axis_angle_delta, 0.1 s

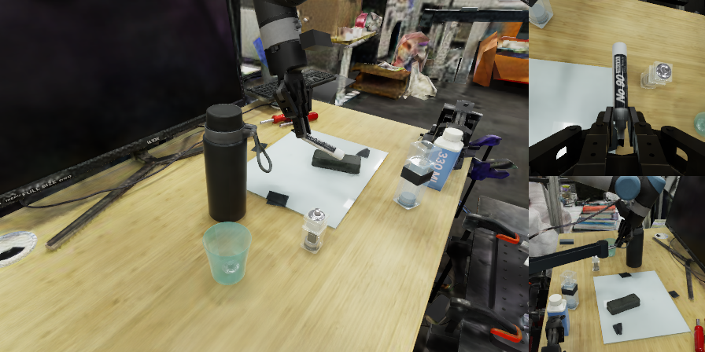R 552 60 187, -44 16 -88, -5 98 20, 14. Camera 303 581 450, 45 -70 -56, -83 -56 4

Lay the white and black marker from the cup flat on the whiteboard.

position: 5.9 -3.7 -9.1; rotation: -0.46 0.50 -0.73 14.9; gripper: 0.0
